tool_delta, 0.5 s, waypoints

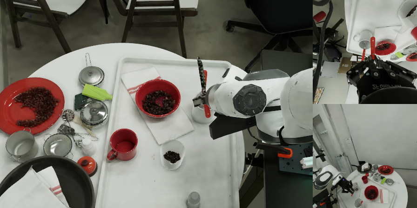R 155 926 622, -15 80 58, -95 4 -31, 13. Camera 1132, 0 84 54, 100 0 0

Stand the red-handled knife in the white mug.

R461467529515473523487
